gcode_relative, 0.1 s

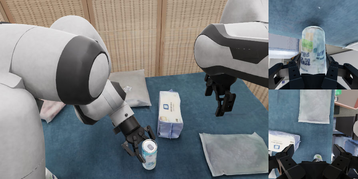R 330 -241 315, 0 -1 -100, -100 -1 0, 85. L 299 -31 93, -67 -51 -54, 57 -82 5, 52. Camera -90 30 771, 75 -3 -66, -7 -100 -3

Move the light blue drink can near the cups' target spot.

T2 G91 G1 X-0.2 Y0.4 Z-7.5 A0.0 B-0.1 C-0.3 S41.7
